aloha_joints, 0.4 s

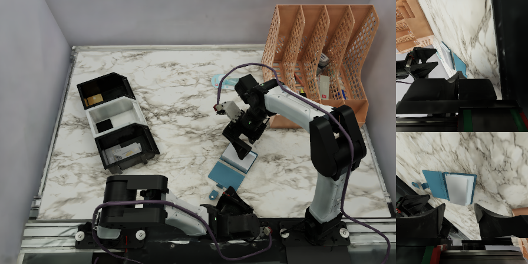R joints 28 109 79 -59 -19 -28, 268 -117 60, -13 31 -94, 80 -53 -28, 80. L joints -92 109 49 7 -44 47, 129 -67 29, 69 -45 -57, -47 32 -82, 0. Camera -170 43 955, 49 0 -87, -1 -100 0
[-1.603, 1.910, 0.847, 0.129, -0.775, 0.817, 0.00, 0.497, 1.896, 1.378, -1.021, -0.323, -0.488, 0.92]

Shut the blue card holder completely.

[-1.604, 1.918, 0.828, 0.167, -0.804, 0.815, 0.00, 0.497, 1.896, 1.378, -1.021, -0.323, -0.488, 0.92]
